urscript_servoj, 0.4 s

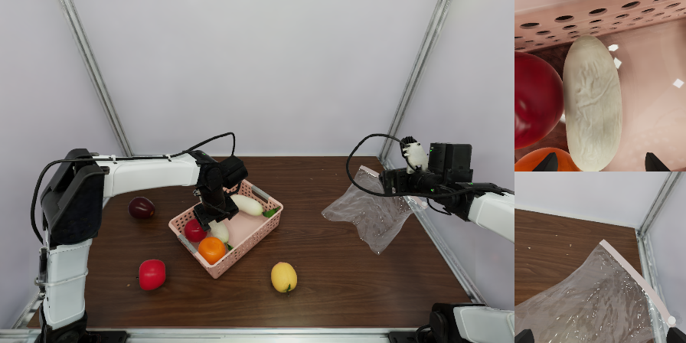R joints 1 62 44 -11 2 -9, 362 -401 207, 87 -2 -49, 6 -99 15, 95. L joints -47 115 92 -59 -9 -80, 304 118 71, 19 1 -98, 55 -83 10, 65. Camera -173 1 651, 78 0 -63, 0 -100 0
servoj([0.0177, 1.0894, 0.7637, -0.1850, 0.0275, -0.1590]) # right
rq_move(0) # right
servoj([-0.8178, 2.0140, 1.6103, -1.0375, -0.1537, -1.3964]) # left
rq_move(80) # left

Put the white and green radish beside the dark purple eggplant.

servoj([-0.8051, 2.0669, 1.5527, -0.9572, -0.1546, -1.3855]) # left
rq_move(81) # left
